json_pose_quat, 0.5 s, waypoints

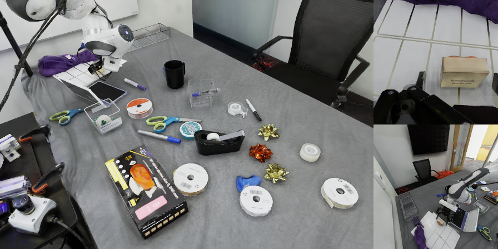R 509 416 32, -26 71 -65, 94 34 0, 87. Camera 265 -724 608, 40 62 -67, 81 -58 -5
{"arm": {"position": [0.509, 0.416, 0.032], "rotation": [0.344, -0.522, -0.743, -0.239], "gripper": 0.087}}

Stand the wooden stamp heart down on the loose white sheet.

{"arm": {"position": [0.511, 0.419, 0.033], "rotation": [0.346, -0.523, -0.740, -0.242]}}
